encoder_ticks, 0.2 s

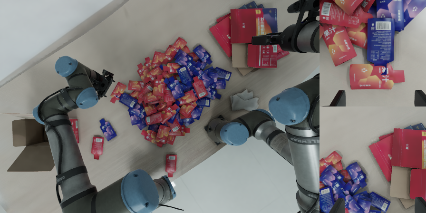R joints -103 -56 -106 -83 84 15, 294 -541 439, 40 -22 -89, -49 -87 0, 88. L joints -97 -116 -82 -82 83 149, 582 67 147, -22 -10 -97, -41 91 0, 88. Camera 302 -66 999, 4 -3 -100, -60 -80 0
878,1415,837,1105,3002,2216,88,945,729,1113,1111,2990,3749,88

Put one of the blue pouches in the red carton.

878,1415,837,1105,3002,2216,88,920,759,1018,1229,3024,3741,88
